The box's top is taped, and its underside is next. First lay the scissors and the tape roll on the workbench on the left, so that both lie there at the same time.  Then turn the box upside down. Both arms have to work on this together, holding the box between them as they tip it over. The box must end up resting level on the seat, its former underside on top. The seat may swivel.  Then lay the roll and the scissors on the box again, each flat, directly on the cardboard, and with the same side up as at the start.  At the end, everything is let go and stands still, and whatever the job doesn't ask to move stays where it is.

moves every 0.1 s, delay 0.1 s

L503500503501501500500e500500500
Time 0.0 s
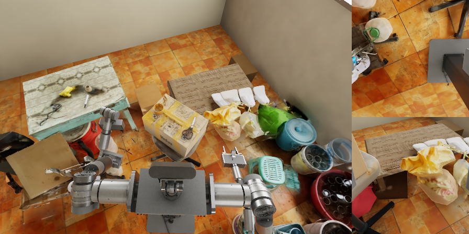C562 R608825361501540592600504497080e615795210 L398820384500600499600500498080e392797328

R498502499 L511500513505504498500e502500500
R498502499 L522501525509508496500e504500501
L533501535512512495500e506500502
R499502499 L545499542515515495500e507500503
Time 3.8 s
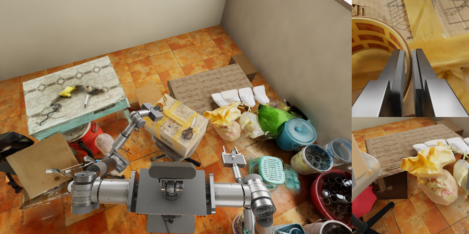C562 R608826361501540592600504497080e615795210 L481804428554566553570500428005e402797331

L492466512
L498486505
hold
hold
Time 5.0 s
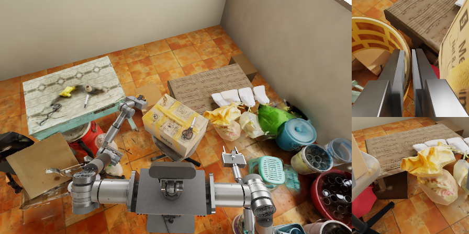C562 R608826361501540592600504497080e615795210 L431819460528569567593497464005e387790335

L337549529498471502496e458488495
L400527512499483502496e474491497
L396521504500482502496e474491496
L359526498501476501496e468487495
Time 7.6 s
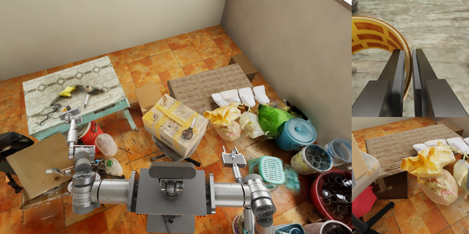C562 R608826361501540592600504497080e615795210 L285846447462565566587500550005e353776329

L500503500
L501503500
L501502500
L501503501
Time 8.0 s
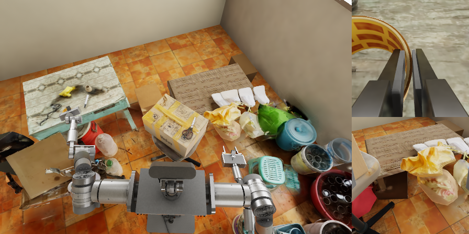C562 R608826361501540592600504497080e615795210 L285847447462565566587500549005e354776329

L500503500
L500503500
L500503500
L501503500
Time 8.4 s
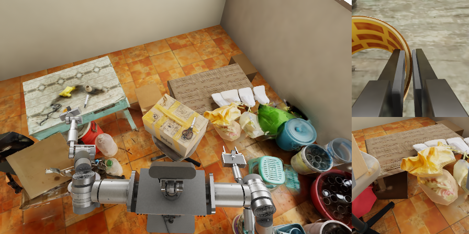C562 R608826361501540592600504497080e615795210 L285848447462565566587500550005e354775330

L501503501
L501503501
L501502500
L500502500
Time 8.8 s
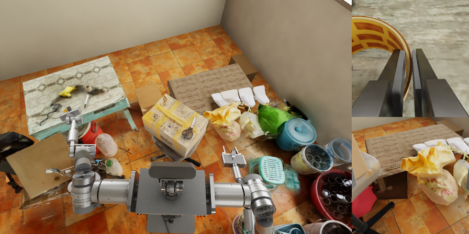C562 R608826361501540592600504497080e615795210 L285849447462565566587500550005e354775331

L500503500
L500503500
L501503500
L501503500
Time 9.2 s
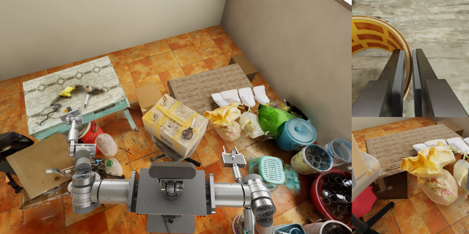C562 R608826361501540592600504497080e615795210 L285850447462564566587500550005e355774332

L501503501
L501503501
L500502500
L500502500
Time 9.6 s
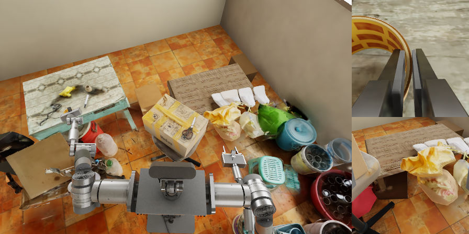C562 R608826361501540592600504497080e615795210 L285851447462565566587500550005e355774333

L501503500
L501503500
L501503500
L500502501
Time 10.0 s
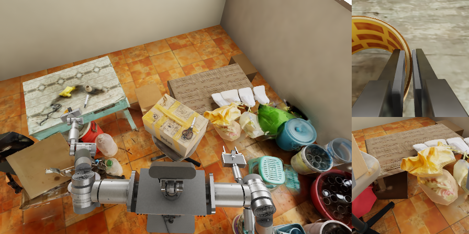C562 R608826361501540592600504497080e615795210 L285852447462564566587500550005e355773334

L500503500
L500500500
hold
hold
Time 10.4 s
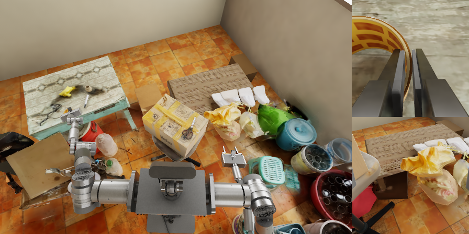C562 R608826361501540592600504497080e615795210 L285851448462564567587500549005e355772335

hold
L500501500500500500528
L500501500500500500528
L500500501500500500514
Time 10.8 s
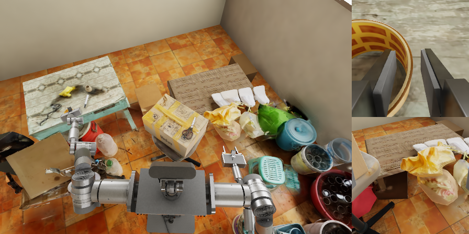C562 R608826361501540592600504497080e615795210 L285852447462564567587500549032e355772335

hold
hold
hold
L500484500
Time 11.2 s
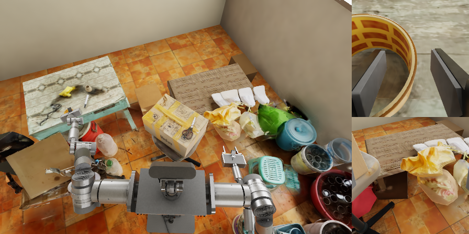C562 R608826361501540592600504497080e615795210 L284852447462565566587500550032e355773333

L500468500
L509457497501500500540
L519456492500500500540
L514473495501501501529
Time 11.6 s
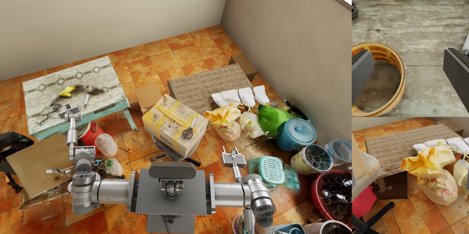C562 R608826361501540592600504497080e615795210 L290836447463565566587499550072e353779326

L504494499501501501508
L500503499
hold
hold
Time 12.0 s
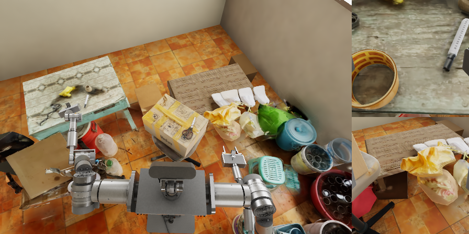C562 R608826361501540592600504497080e615795210 L291833447463564567587500549080e354782322

hold
L508501503e503501502
L531503511498503500500e509504504
L563506521496508499500e517509507
L596504530496512499500e526513510
L624499533497515499500e535517511
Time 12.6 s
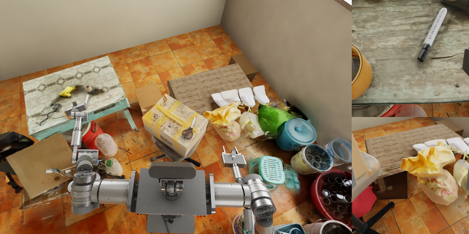C562 R608826361501540592600504497080e615795210 L313835453469567567591502541080e360786324

L648492530498517498500e543519512
L665483521499517498500e550519512
L603487511500511499500e532511508
L607479503501511498500e534509507
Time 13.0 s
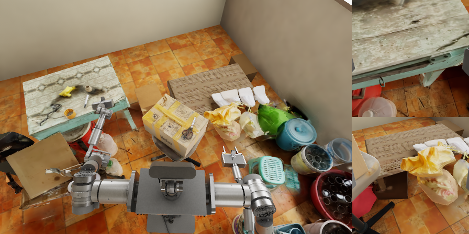C562 R608826361501540592600504497080e615795210 L369829462485569571598501520080e376792328

L643461492502513497500e548511509
L608470495502511496500e537508506
L600463486503510496500e538506505
L625442470505511495500e551506505
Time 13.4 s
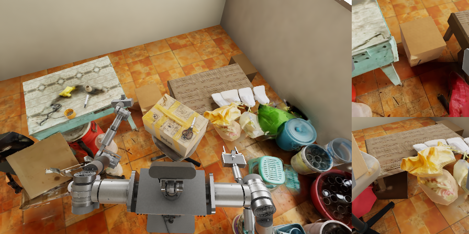C562 R608826361501540592600504497080e615795210 L411817456495569572600499508080e391795330

L594457479505509494500e538504503
L580455473505507493500e537502502
L592438456505507492500e547500501
L600426447506509489500e554498501
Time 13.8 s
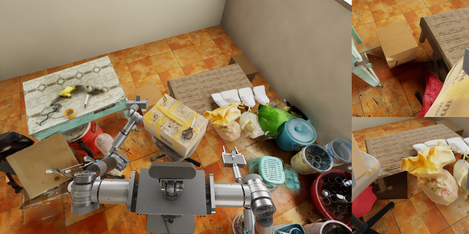C562 R608826361501540592600504497080e615795210 L452795441511563577599489495080e408796331

L577434449506507488500e547496499
L557445456505506489500e538496498
L538460466503504492500e528496498
L521476480502502495500e517497499
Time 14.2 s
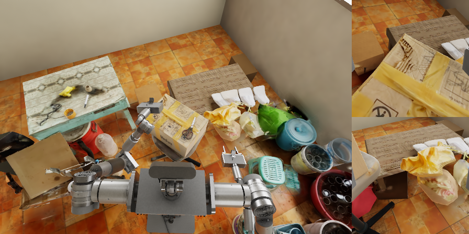C562 R608826361501540592600504497080e615795210 L476771423525555580596476487080e423795331

L509491492e507499499
L502499498
hold
hold
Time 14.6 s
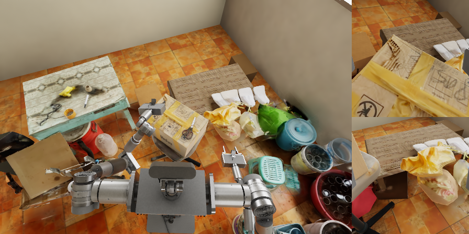C562 R608826361501540592600504497080e615795210 L478769421527554580596474485080e426796329

hold
L517512494500506503500e501503496
L559542475499520511500e505513483
L600576446499534518500e509522467
L618593418500541519500e511526457
L569559443499524510500e507516472
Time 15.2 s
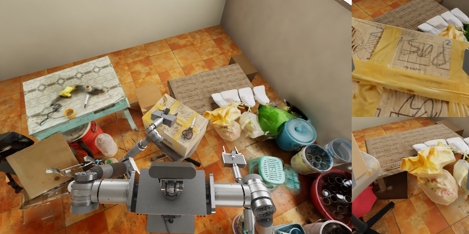C562 R608826361501540592600504497080e615795210 L513794401546560565584495446080e428801321

L555548443499520507500e506512475
L551539446501520506500e505510478
L527526466499511503500e503506486
L505508492
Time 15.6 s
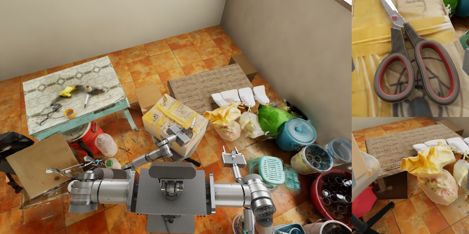C562 R608826361501540592600504497080e615795210 L530810381555565552569500428080e430806311

L500501500
hold
hold
L500501501500500500460
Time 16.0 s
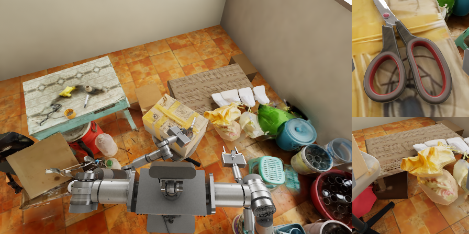C562 R608826361501540592600504497080e615795210 L530810381555565553569500428080e430806311

L501502501500500501460
L501502501500500501470
L501501501500500500487
L501502501500500500495
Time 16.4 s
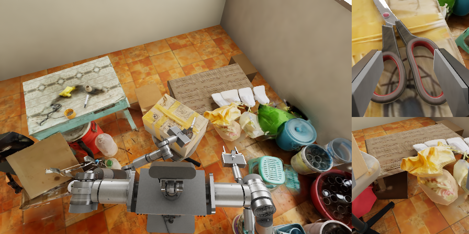C562 R608826361501540592600504497080e615795210 L531810382555565553569500428033e430806311

L501502501
L500502501
L500502501
L500502501
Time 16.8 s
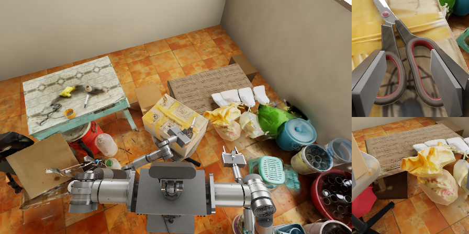C562 R608826361501540592600504497080e615795210 L531811382555565553569500428032e430806311

L500503500
L500503500
L500503500
L500503500
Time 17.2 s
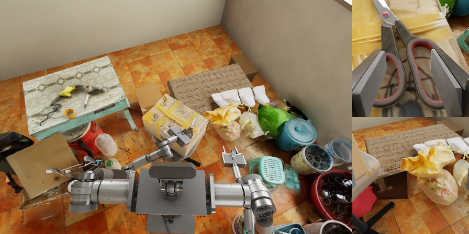C562 R608826361501540592600504497080e615795210 L531811382555565553569500428032e430806311

L500503500
L500503500
L500503500
L500503500e503502495
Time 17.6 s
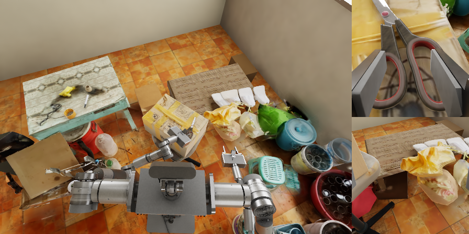C562 R608826361501540592600504497080e615795210 L531812382555565553569500427032e430806310

L500503500e503502494
L500503499
L500502500
L500503500
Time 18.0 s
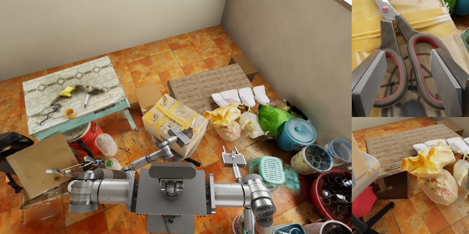C562 R608826361501540592600504497080e615795210 L531813382555565553569500428032e430807309

L500503500
L500503500
L500503500
L499503500
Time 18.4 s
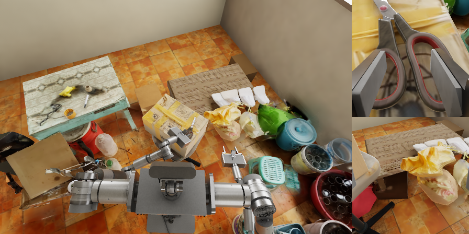C562 R608826361501540592600504497080e615795210 L531814382555564553569500428032e430807309

L499503500
L500503500
L500503500
L500503500
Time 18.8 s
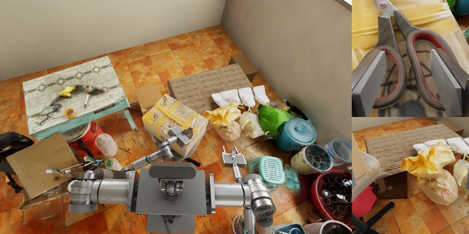C562 R608826361501540592600504497080e615795210 L531815382555564553569500427032e430807308

L500503500
L500503500
L500503500
L499503500
